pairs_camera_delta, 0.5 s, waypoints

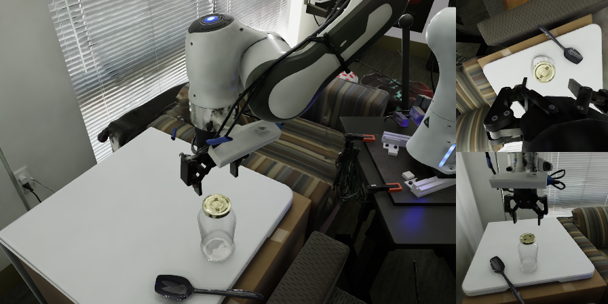R -24 68 743, 0 77 64, -81 38 -45, 88. Camera 760, 0 -77 -63

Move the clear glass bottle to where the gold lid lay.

done
